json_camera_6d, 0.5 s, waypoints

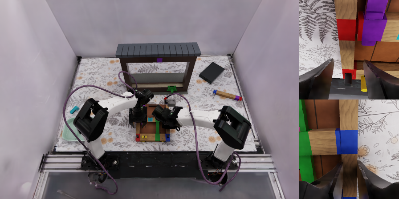R 106 145 987, 4 5 100, 100 2 -4, 20. L -65 145 972, -2 51 86, 100 2 1, 45. Camera 949, -2 -51 -86
{"right": {"position": [0.106, 0.145, 0.987], "rotation": [0.027, -0.998, 0.051, 0.999, 0.025, -0.041], "gripper": 0.020}, "left": {"position": [-0.065, 0.145, 0.972], "rotation": [0.008, -0.859, 0.512, 1.000, 0.018, 0.015], "gripper": 0.045}}

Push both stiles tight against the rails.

{"right": {"position": [0.112, 0.151, 0.991], "rotation": [0.042, -0.997, 0.060, 0.997, 0.038, -0.070], "gripper": 0.000}, "left": {"position": [-0.067, 0.156, 0.983], "rotation": [0.008, -0.852, 0.524, 0.999, 0.026, 0.028], "gripper": 0.046}}
